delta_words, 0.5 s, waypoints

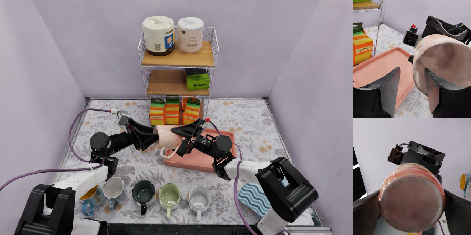R -18 591 395, -89 -22 41, -26 97 -3, 87. L -82 598 418, 88 -18 43, 35 -37 -86, 40. Camera 862, 0 77 64, 100 0 0

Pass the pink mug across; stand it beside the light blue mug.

R down 2 tipaway 0 close 41 L right 4 up 13 away 6 tipaway 2 ccw 1 close 30
